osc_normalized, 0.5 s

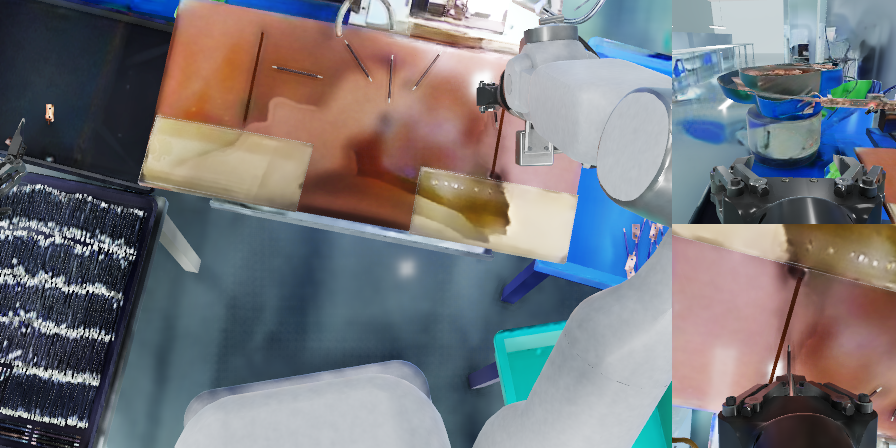R 521 -347 17, 33 -3 -94, 10 99 1, 3. L 541 326 154, 93 -25 -27, -26 -96 -1, 88. Camera 85 -47 1136, 25 -4 -97, -15 -99 0

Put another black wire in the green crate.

[-0.130, -0.027, 0.189, 0.000, -0.001, 0.000, 1.00, 0.000, 0.000, 0.000, 0.000, 0.000, 0.000, -1.00]
